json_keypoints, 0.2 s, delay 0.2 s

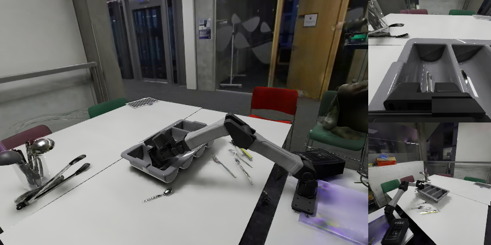R 640 185 39, 83 -1 -55, 0 -100 1, 5. Camera 14 753 646, 55 -73 -41, -81 -58 -5
{"arm": {"points": [540.0, 185.7, 105.6, 639.9, 197.4, 38.9, 639.9, 172.4, 39.3]}}

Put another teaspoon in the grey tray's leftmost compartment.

{"arm": {"points": [543.0, 184.7, 98.4, 645.0, 193.5, 35.1, 644.9, 173.5, 35.2]}}
